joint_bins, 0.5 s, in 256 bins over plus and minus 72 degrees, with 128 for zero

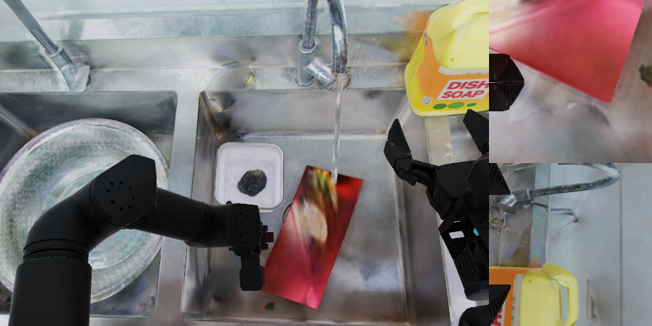R joints 6 -7 -11 -160 -18 73 2, 482 -229 249, 96 14 -25, 14 -99 -1, 108. L joints -84 13 -145 -88 -19 10 -25, 367 47 -214, 20 -19 -96, -1 98 -19, 0. Camera 153 -1 868, 36 9 -93, 4 -100 -9

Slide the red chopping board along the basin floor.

128 128 128 128 128 128 128 255 140 125 143 139 123 121 128 0
